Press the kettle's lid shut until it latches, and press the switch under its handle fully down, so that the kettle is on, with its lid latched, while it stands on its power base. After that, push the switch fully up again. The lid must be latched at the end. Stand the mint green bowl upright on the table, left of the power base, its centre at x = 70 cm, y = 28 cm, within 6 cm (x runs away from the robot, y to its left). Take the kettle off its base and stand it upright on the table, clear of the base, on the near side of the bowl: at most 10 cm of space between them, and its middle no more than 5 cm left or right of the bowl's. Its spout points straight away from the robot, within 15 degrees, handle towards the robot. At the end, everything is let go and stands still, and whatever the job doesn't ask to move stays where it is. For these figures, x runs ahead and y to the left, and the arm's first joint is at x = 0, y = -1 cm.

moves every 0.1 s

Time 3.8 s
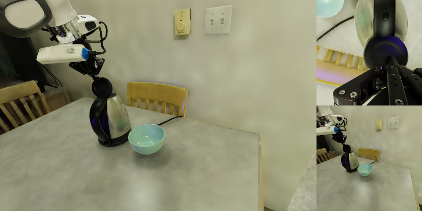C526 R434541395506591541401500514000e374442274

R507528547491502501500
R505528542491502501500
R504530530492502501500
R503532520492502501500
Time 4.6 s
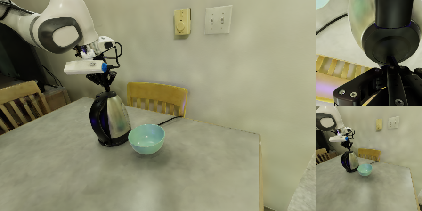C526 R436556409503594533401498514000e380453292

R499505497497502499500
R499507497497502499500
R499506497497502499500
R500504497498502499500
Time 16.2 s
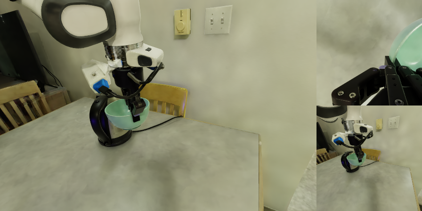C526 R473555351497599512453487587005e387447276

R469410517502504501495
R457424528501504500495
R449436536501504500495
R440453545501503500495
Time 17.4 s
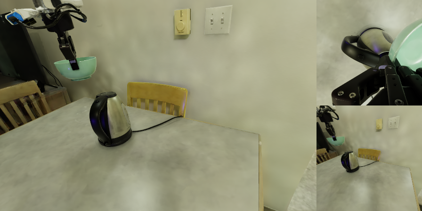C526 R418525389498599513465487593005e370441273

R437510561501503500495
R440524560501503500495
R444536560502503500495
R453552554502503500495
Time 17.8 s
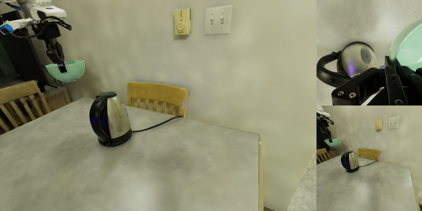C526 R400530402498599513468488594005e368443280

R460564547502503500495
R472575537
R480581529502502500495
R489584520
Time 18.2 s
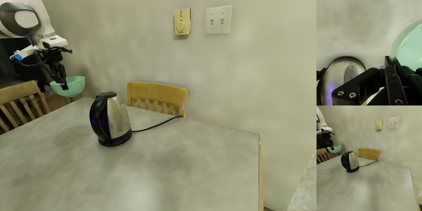C526 R388555413499599512471488595005e367452293

R495586513
R497584507502501500495
R497581505
R496570504
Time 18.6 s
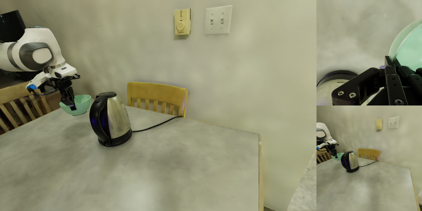C526 R388578414500599512472488595005e368460303

R496560504
R495543505503501501495
R495530505503501501495
R495518506503501502495
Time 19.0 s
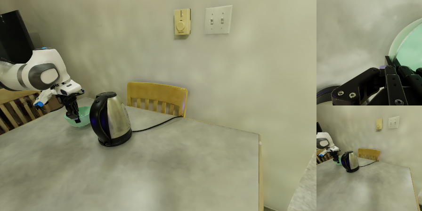C526 R388597414501599512472489595005e369467309

R495511506502501502495
R496505507502501502495
R496503507502501502495
R496503507502501502495
R496503507502501502495
R496503507502501502495
R496503507502501502495
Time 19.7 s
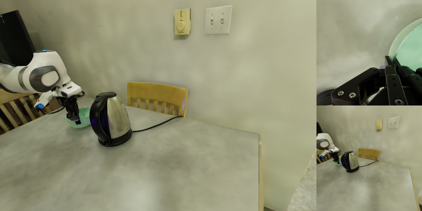C526 R388598414501599512473488596005e369469310

R496503506502501502495
R497502505
R498502503
hold
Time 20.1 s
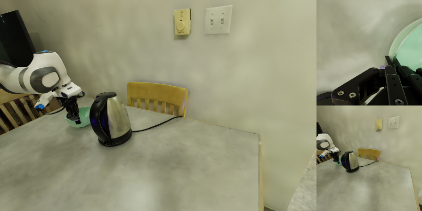C526 R387599415500599514474487596005e369469311

hold
hold
hold
hold
hold
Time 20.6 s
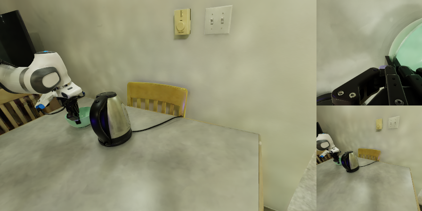C526 R387599416499599514475486596005e369469311

R500500499500499500535
R500500499500499500535
R500500499500499500535
R500499499500499500524
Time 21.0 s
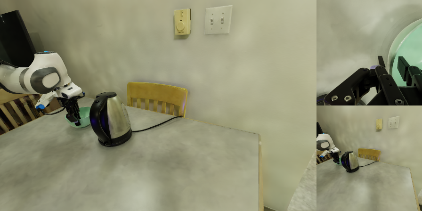C526 R387599415499599514474486596033e369470311

R500499499500499500512
hold
hold
hold
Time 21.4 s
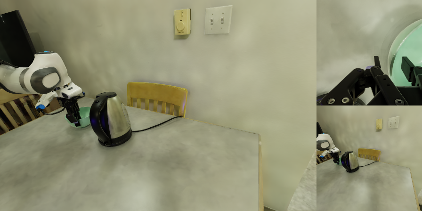C526 R387599415499599514473486595039e369469310

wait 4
R500482497
R500465495
R502444483500495499500
R503428469500489499500
R505438450499479498500
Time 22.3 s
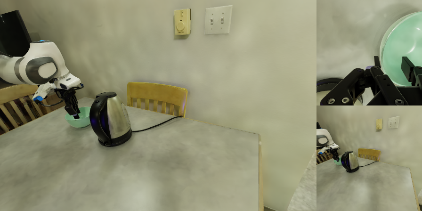C526 R388586416499599517466484593039e370463305

R507453436499472497500
R507475429498468497460
R507489430498466497460
R507496435500465496461
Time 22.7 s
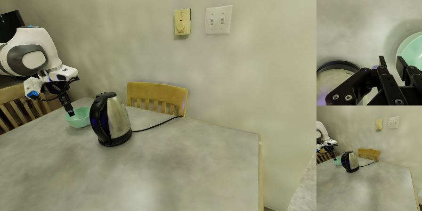C526 R392578400497599515437486577016e371452293

R506497440501465496476
R505496442501465496491
R505493443501466496500
R505491444502466497500
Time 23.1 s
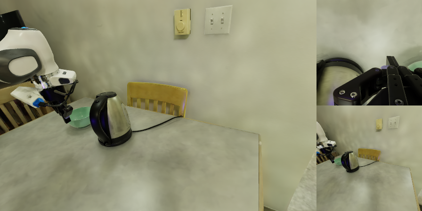C526 R395579385494599514413488548000e373447284

R506491444502466496500
R509491443503465496500
R511492443504465496500
R519494442507466496500
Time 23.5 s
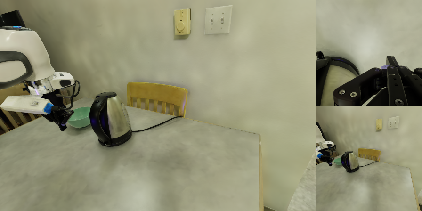C526 R399579371490598515401489512000e373442276

R525496442509468496500
R519496455507478496500
R525498464510485497500
R521498475510490499500
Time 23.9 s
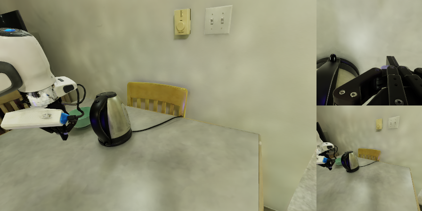C526 R407580360488597521401490488000e372440270

R529501477513491500500
R530501478512492500500
R540505485516498502500
R533505492513501502500
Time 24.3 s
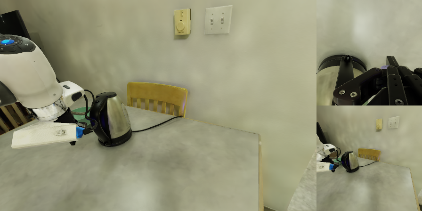C526 R418581353485592536402493480000e375440269

R543512499518504505500
R540519515521509508500
R540525528525512511500
R533529535523513511500
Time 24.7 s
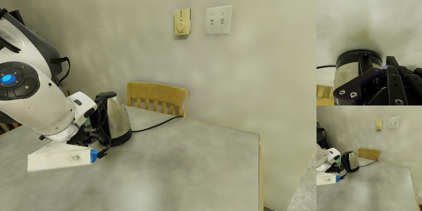C526 R429584354485581557401490487000e383443271

R523530538520512510500
R513526535515510508500
R505519532512508506500
R502509524507504504500
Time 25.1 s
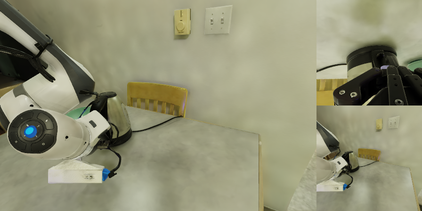C526 R433592362487570570401485497000e394450277

R501502516505502503500
R501497511503501502500
R501495508503500502500
R500496507
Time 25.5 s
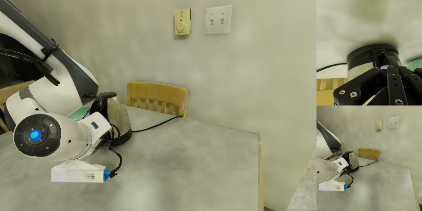C526 R433593364487568572401484497000e395451278

R500497506
R500498504
R500500502
hold
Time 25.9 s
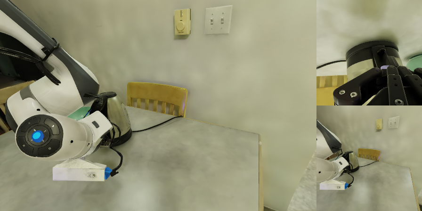C526 R433592365486567573402483497000e396451278

hold
hold
hold
hold
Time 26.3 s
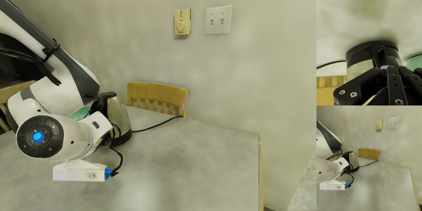C526 R433592365486567573402483497000e396452278

hold
hold
hold
hold
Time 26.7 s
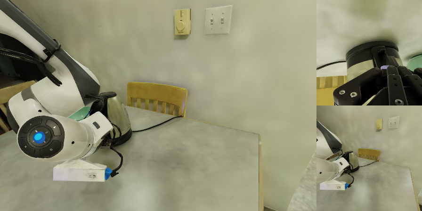C526 R433592365486567573402482497000e396452278

R500506508
R500512515
R500513515
R501516515
R501517513
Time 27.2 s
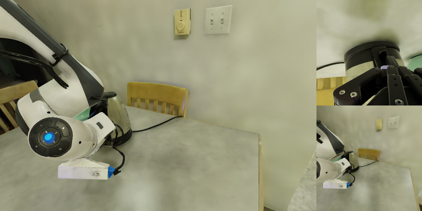C526 R433595369484566574402481496000e398454281

R501516512
R501514510498501498500
R501513508498501497500
R502512506498502497500
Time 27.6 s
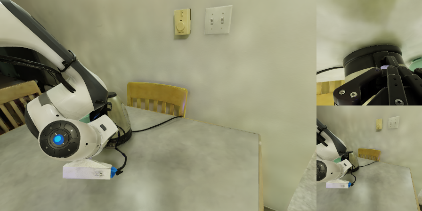C526 R433599372483566573402480496000e401457283

R502511505499502497500
R502511503499501497500
R502511501499501496500
R502511501499501496500
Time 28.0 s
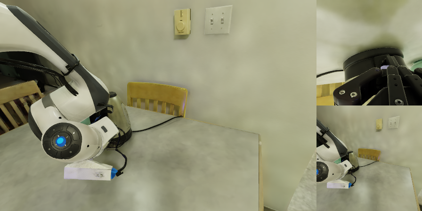C526 R433601373483566573402479496000e402459284

R502511500499501496500
R502511500499501496500
R502509500499501496500
R502508500499500496500
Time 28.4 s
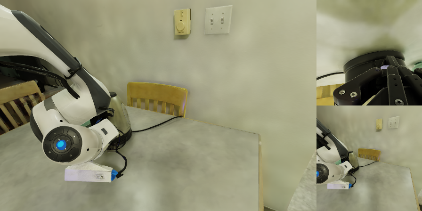C526 R433602373484566573402479497000e402460285

R503506500499500497500
R503505500499500497500
R503505500499500497500
R503505500499500497500
R503505500499501497500
R502504500
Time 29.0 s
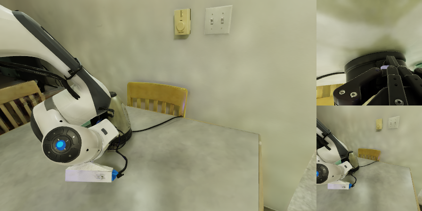C526 R433603373485566573402481496000e402460285

R501504500
R500503500
R499503500
R498502500
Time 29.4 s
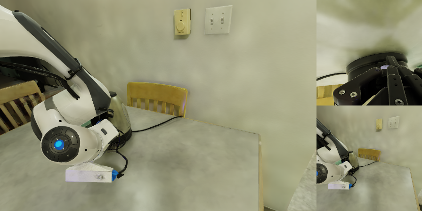C526 R434603372486567573402483497000e402461286

R498502501
R498501501
R498501501
R498501501
R498501501
R498501501
R498501501
R498500494
R498499488
R498502483
R497504479
R497505482
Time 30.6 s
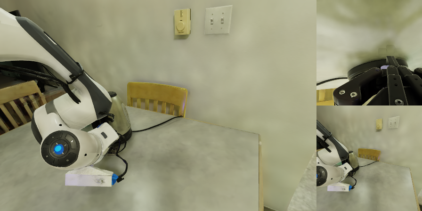C526 R434606370486568572401483498000e403461286

R497504487
R498500495
R498497501
R500494505
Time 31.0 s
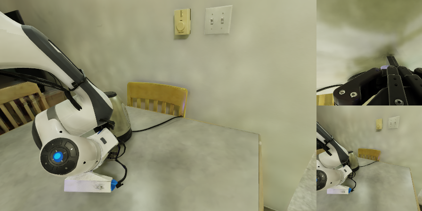C526 R433610368486569571402483498000e404463287

R501493508
R500493508
R500493509
R500493508
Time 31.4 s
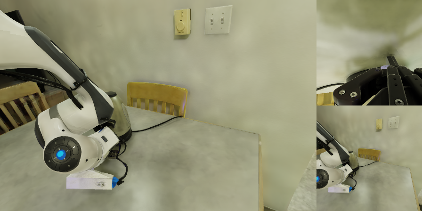C526 R433610371486568572402483497000e404464288

R501493508
R501493505
R501493502e495496500
R501493499e495495499
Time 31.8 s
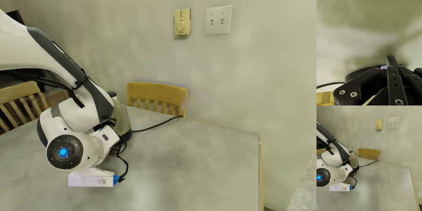C526 R433610373486568572401483497000e404465289

R501493498
R501493497
R501493497
R501493496
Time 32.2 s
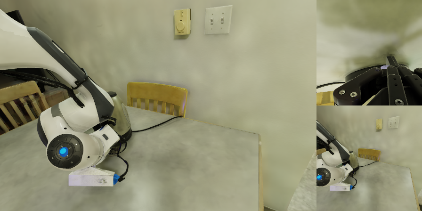C526 R433610373486568572401483497000e403465290

R500493497
R499493497
R497493498
R496494499
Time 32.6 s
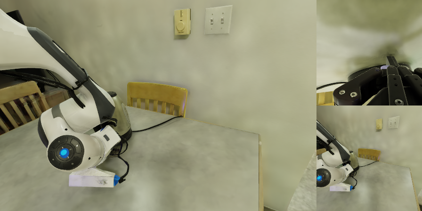C526 R434610373486567573402482498000e403464290

R496494498
R497494498
R498495498
R499497499
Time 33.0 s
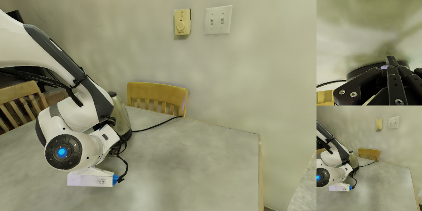C526 R433608373486567573402482498000e403464289

hold
hold
hold
hold
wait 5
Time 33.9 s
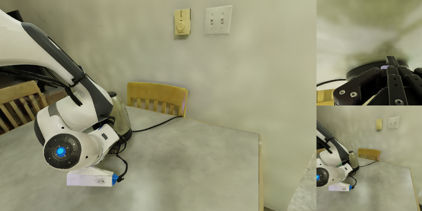C526 R433608372486567573402482498000e402463289

hold
R500498502
R500495503
R500492502
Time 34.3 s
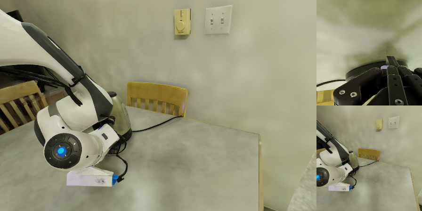C526 R433608372486567573402482497000e402463289

R501490501
R501488501
R501487499
R501489499
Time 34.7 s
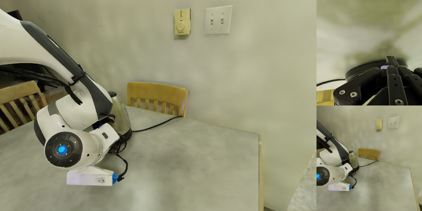C526 R433607372485567572402482497000e402462288

R501489499
R501489500
R501490500
R501490500
R501490500
R501490500
R501492500
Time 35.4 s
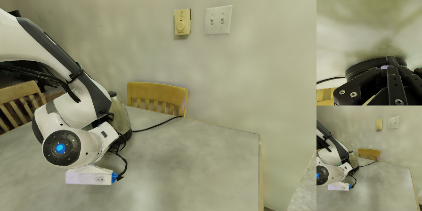C526 R433605372485567573402482497000e401461288

R501495500
R501498501
hold
R501501502
R501501502
R501501502
R501501502
R501501502
R501501502
